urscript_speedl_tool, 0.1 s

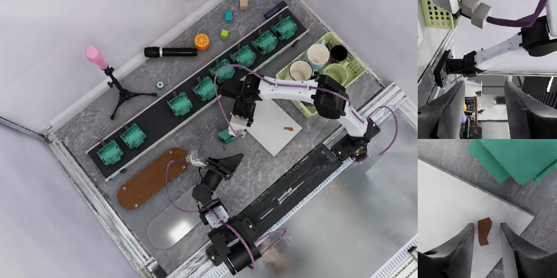R 126 1376 360, -11 93 -35, -96 0 29, 27. L 98 1228 178, 53 1 85, -1 -100 1, 38. Camera 1402, 0 98 19, 100 0 0

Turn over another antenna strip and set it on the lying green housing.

speedl(in_tool([-0.010, -0.008, 0.016, 0.05, 0.00, -0.01]), a=5) # right
rq_move(177) # right
speedl(in_tool([0.000, 0.000, 0.000, 0.00, 0.00, 0.00]), a=5) # left
rq_move(140) # left
